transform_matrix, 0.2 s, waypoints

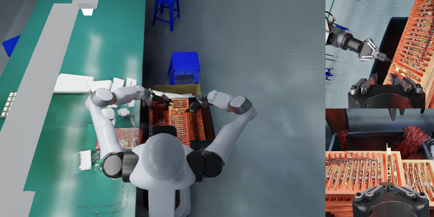R 508 -194 -64, 2 61 -79, 100 -1 1, 2. L 530 -84 38, 0 -84 -55, -40 50 -77, 29. Camera -143 10 1265, 46 -1 -89, -1 -100 1
right matrix: 0.002 1.000 0.016 0.508 0.794 -0.011 0.608 -0.194 0.608 0.011 -0.794 -0.064; gripper: 0.002
left matrix: -0.916 -0.401 -0.001 0.530 -0.220 0.503 -0.836 -0.084 0.335 -0.765 -0.549 0.038; gripper: 0.029

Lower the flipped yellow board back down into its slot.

right matrix: 0.002 1.000 0.009 0.508 0.786 -0.008 0.618 -0.194 0.619 0.006 -0.786 -0.067; gripper: 0.000
left matrix: -0.978 -0.209 0.002 0.531 -0.116 0.533 -0.838 -0.084 0.174 -0.820 -0.545 0.040; gripper: 0.030
